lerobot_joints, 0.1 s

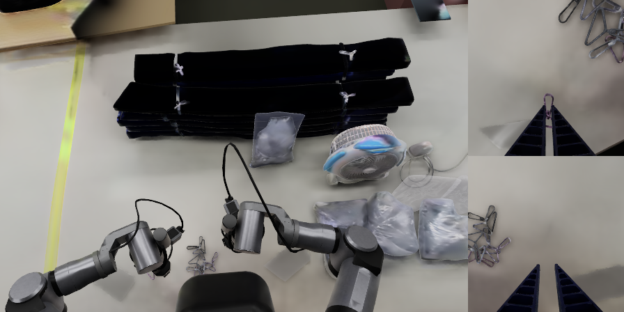R joints -60 -41 54 -115 -57 95 -32, 335 -78 115, 20 8 -98, 33 -94 -1, 22. L joints -47 59 -56 -120 59 89 68, 287 199 65, 4 2 -100, -73 -68 -4, 10. Camera 50 -44 1299, 44 -2 -90, -8 -100 -1
{"right_j1.pos": -60.0, "right_j2.pos": -40.8, "right_j3.pos": 54.5, "right_j4.pos": -115.2, "right_j5.pos": -56.7, "right_j6.pos": 94.9, "right_j7.pos": -31.6, "right_grip.pos": 21, "left_j1.pos": -47.2, "left_j2.pos": 58.8, "left_j3.pos": -56.0, "left_j4.pos": -119.9, "left_j5.pos": 59.3, "left_j6.pos": 88.6, "left_j7.pos": 68.2, "left_grip.pos": 9}

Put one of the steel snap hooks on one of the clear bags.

{"right_j1.pos": -63.0, "right_j2.pos": -36.6, "right_j3.pos": 59.0, "right_j4.pos": -113.4, "right_j5.pos": -56.8, "right_j6.pos": 94.7, "right_j7.pos": -29.4, "right_grip.pos": 20, "left_j1.pos": -43.9, "left_j2.pos": 64.6, "left_j3.pos": -54.6, "left_j4.pos": -121.8, "left_j5.pos": 59.9, "left_j6.pos": 86.2, "left_j7.pos": 68.8, "left_grip.pos": 0}
